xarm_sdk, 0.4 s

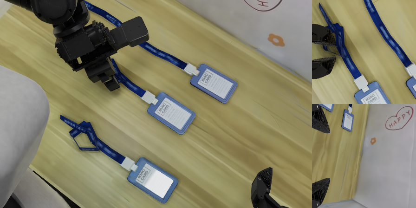R 370 -342 215, 77 20 -61, 24 -97 0, 92. L 369 114 24, 15 -9 -98, -52 -85 -1, 22. Camera 144 -185 946, 24 18 -95, 59 -81 0
right.set_servo_cartesian([369.6, -342.4, 215.5, -179.6, -52.3, 13.8])
right.set_gripper_position(850)
left.set_servo_cartesian([369.1, 114.1, 23.6, -179.5, -10.2, -31.7])
left.set_gripper_position(203)

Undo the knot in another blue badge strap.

left.set_servo_cartesian([367.1, 113.2, 17.5, -179.5, -10.1, -31.6])
left.set_gripper_position(0)
